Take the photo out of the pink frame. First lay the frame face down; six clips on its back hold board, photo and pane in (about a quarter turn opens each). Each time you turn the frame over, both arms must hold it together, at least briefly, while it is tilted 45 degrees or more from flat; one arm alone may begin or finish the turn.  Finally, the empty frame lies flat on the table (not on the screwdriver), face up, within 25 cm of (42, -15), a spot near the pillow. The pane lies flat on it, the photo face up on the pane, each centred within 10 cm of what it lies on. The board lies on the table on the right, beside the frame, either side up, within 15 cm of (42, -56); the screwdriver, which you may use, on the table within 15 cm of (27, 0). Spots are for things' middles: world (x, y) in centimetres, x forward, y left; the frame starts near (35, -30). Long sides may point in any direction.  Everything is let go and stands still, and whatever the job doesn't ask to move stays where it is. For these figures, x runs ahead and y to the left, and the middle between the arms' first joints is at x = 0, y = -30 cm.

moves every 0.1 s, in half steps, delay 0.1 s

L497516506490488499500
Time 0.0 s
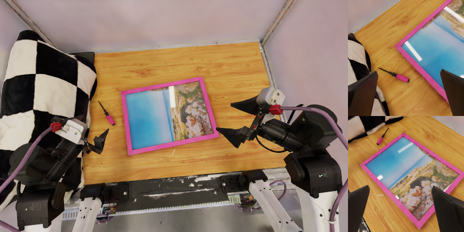C572 R533624294418521553555507583089 L432639293536529589587524457089

L495534510480474498500
L492548515472464495491
L484558520467454492491
L470560521464444494489
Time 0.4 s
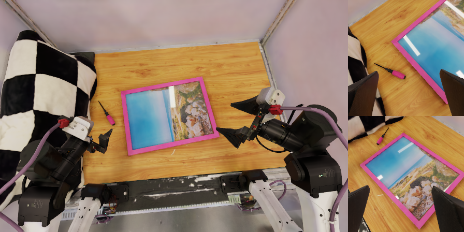C572 R533624294418521553555507583089 L433644294530537588590520461081

L468560521464440494495
L470554519466440494492
L470544517471440493495
L472534517475442493492
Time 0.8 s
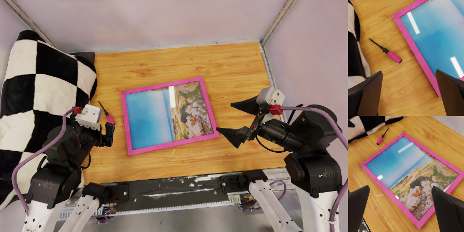C572 R533624294418521553555507583089 L431657297510557582597513479072

L476524518479442494500
L478522520479444494493
L480526520479444494500
L480528518479444494492
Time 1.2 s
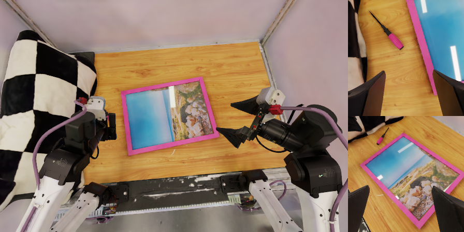C572 R533624294418521553555507583089 L429665299492570571599511501064

L484526516479446494495
L486526517479446494492
L486528517476446496495
L486532515476446496492
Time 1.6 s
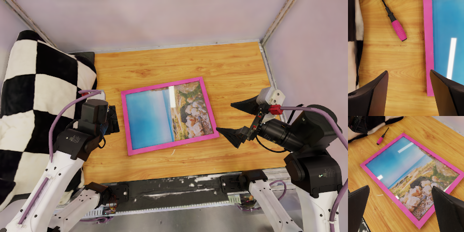C572 R533624294418521553555507583089 L428673302479580556597511521055

L485532512474446497495
L483534512474446497492
L481532512474446499495
L479534512474446499493
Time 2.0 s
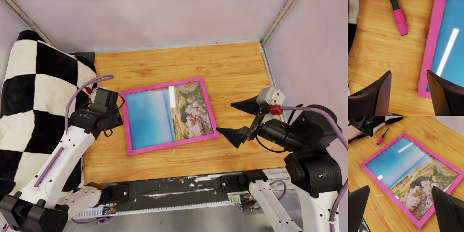C572 R533624294418521553555507583089 L428680305471588536591514540047

L479536510474448499500
L470542521480456500494
L463546526484466500500
L467536525490476501500
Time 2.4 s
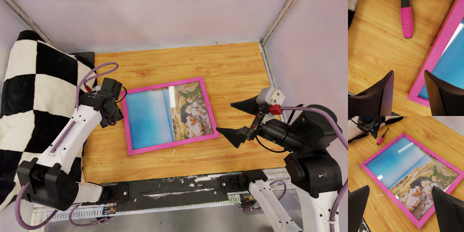C572 R533624294418521553555507583089 L425689308465592518581520555040

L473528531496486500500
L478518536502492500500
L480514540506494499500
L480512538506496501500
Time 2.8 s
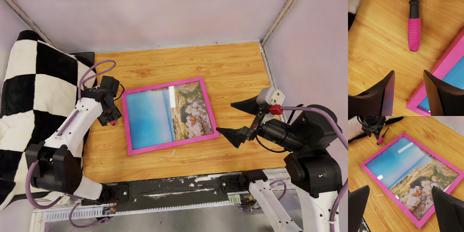C572 R533624294418521553555507583089 L421695311464593511577523559040

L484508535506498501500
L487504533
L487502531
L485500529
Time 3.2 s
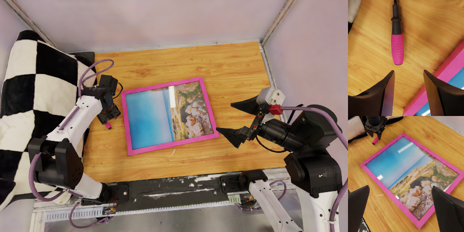C572 R533624294418521553555507583089 L419698313464593512576522561040

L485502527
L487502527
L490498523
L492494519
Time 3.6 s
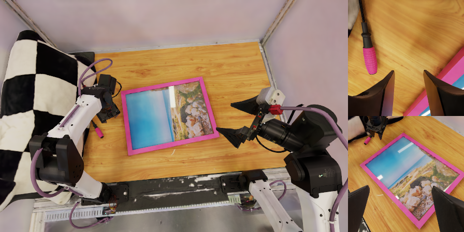C572 R533624294418521553555507583089 L418700315464593512576522561040

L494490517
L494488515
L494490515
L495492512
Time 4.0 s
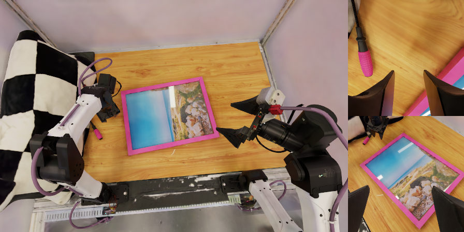C572 R533624294418521553555507583089 L418699317464592513577521561040

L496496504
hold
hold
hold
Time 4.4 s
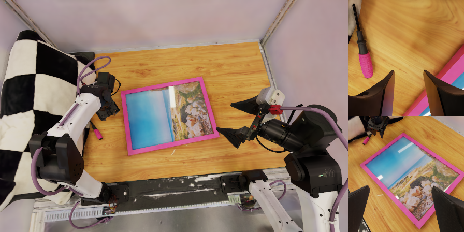C572 R533624294418521553555507583089 L418699317464592514577521561040

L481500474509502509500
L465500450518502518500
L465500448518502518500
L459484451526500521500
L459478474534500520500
